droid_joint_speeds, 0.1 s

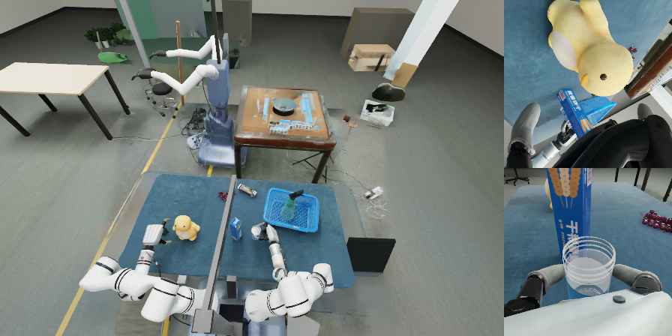R joints 23 -105 18 -91 -61 63 -4, 394 -102 97, 25 90 -36, 96 -27 2, 51, tips 0 90 128, -13 130 155, -14 80 84, -31 80 76, -48 86 70. L joints -17 -66 15 -102 75 102 10, 334 377 220, 47 -58 -66, 86 15 49, 100, tips 20 64 143, 30 157 144, 27 79 93, 41 82 81, 57 89 63. Camera -101 -62 1304, 64 0 -77, 2 -100 2

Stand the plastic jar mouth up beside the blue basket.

[0.00, -0.04, 0.02, 0.03, 0.06, -0.02, 0.01, 0.97, 0.000, 0.000, 0.000, 0.000, 0.000, 0.000, 0.000, 0.000, 0.000, 0.000, 0.000, 0.000, 0.000, 0.000, 0.000, 0.00, 0.00, 0.00, 0.00, 0.00, 0.00, 0.00, 0.00, 0.000, 0.000, 0.000, 0.000, 0.000, 0.000, 0.000, 0.000, 0.000, 0.000, 0.000, 0.000, 0.000, 0.000, 0.000]
